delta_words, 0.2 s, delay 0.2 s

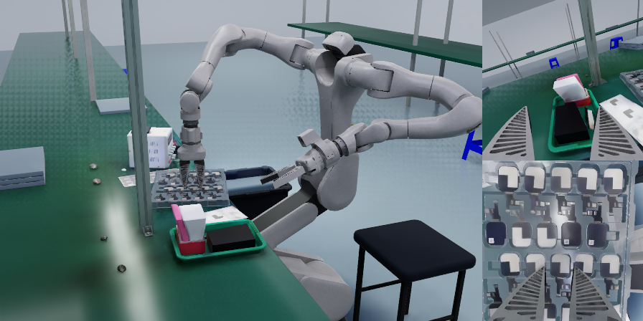R -184 762 1803, 0 100 0, 100 0 9, 47. L 88 614 1480, -88 34 -33, -24 29 93, 119. Camera 811, 0 34 94, 100 0 0

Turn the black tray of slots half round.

R right 12 down 6 away 5 ccw 17 close 11
